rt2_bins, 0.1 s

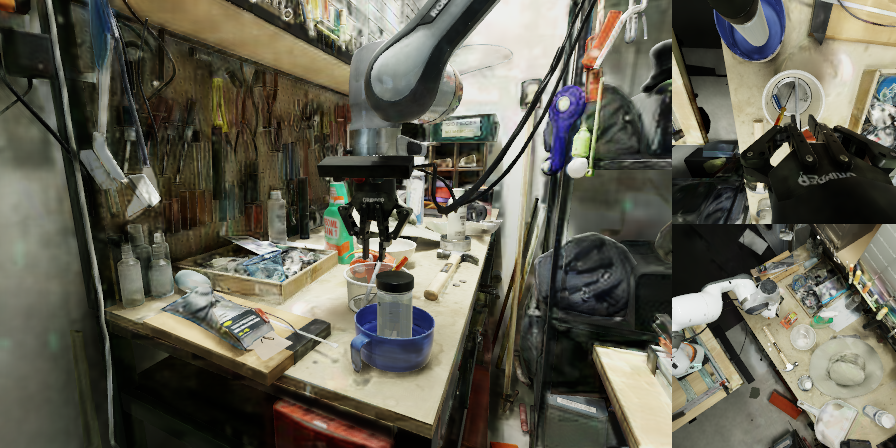R 532 -54 91, 0 -1 -100, 100 4 0, 28. Camera 312 492 260, 47 -86 -19, -88 -48 -2

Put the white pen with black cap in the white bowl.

0 128 128 126 129 128 128 175
